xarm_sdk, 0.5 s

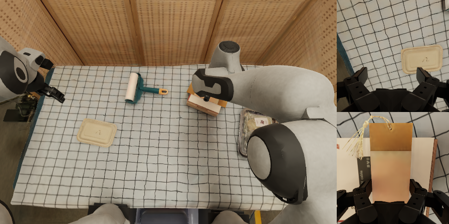R 594 -171 56, -3 0 -100, -93 37 2, 65. L 454 480 224, 0 0 -100, -28 -96 0, 85. Camera 164 18 871, 36 1 -93, 5 -100 1
right.set_servo_cartesian([594.2, -170.7, 55.7, 178.6, -0.9, -111.5])
right.set_gripper_position(650)
left.set_servo_cartesian([454.0, 480.1, 224.0, 179.9, -0.1, -16.4])
left.set_gripper_position(850)

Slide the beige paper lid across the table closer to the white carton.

right.set_servo_cartesian([599.4, -171.9, 52.5, 179.8, -0.2, -111.5])
right.set_gripper_position(850)
left.set_servo_cartesian([453.8, 479.9, 224.0, 179.9, -0.1, -16.4])
